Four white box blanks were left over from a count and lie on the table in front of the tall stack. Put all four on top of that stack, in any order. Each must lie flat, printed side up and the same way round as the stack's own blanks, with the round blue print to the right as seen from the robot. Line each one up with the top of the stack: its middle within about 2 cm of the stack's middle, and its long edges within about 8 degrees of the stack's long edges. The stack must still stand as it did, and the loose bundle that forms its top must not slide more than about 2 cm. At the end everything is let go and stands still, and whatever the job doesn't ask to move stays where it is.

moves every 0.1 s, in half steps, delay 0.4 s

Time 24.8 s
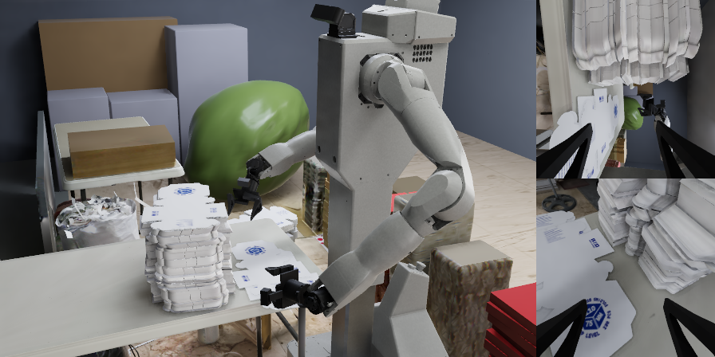C520 R475716745477559423403493523084e574664850 L502717632434513574498401515071e617635594

R522550492511470498500 L544542514508500501500
R520546490509472498500 L530532511506498500500
R515536492506478498500 L518520508
R512530495504484499500 L512512505
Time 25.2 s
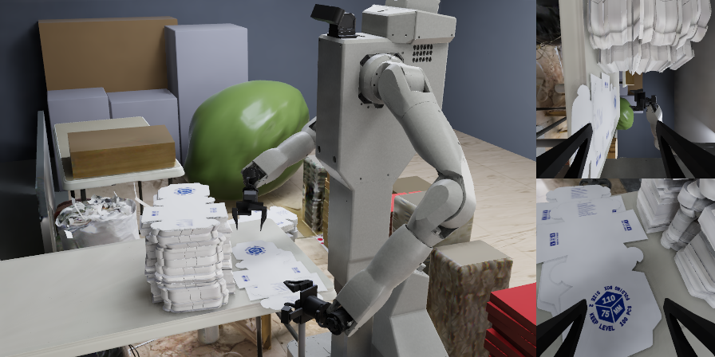C520 R484728742501566425400497496084e563664852 L516728634433504574499400505071e621642599

R506518498503490500500 L507506502
R503512497503494500500 L504504502
R502506499 L503502503
L501502504
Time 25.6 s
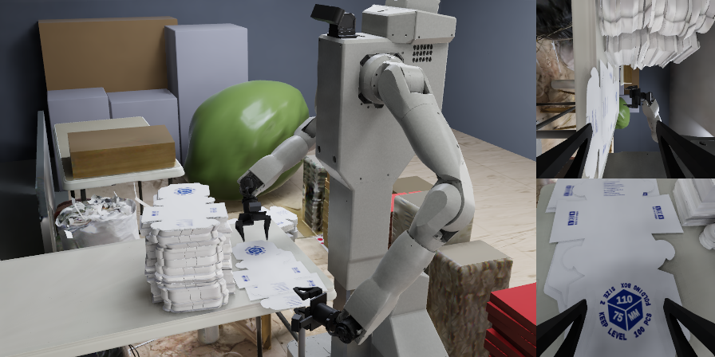C520 R489737740516570430403500478084e556665850 L521734636433501574499400501071e622645602

hold
hold
hold
hold
